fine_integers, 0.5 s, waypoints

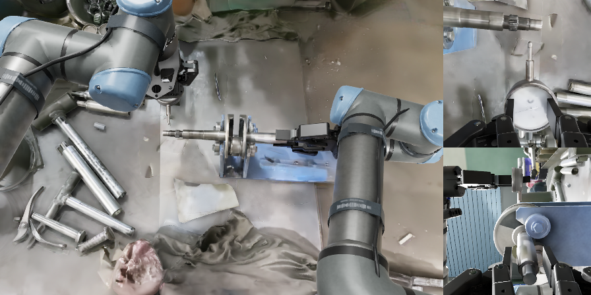R 615 -37 193, -35 94 -1, 0 -1 -100, 33. L 611 215 224, -1 0 -100, -45 89 0, 35. Camera 288 -41 1048, 29 12 -95, 40 -92 1
61545,-3685,19316,-15637,-2814,2837,3316,61055,21492,22372,7316,-30490,46,3507

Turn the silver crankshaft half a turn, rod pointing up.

61568,-3662,19296,-16072,-544,5130,12,61198,21668,22511,6252,-30465,-160,3533
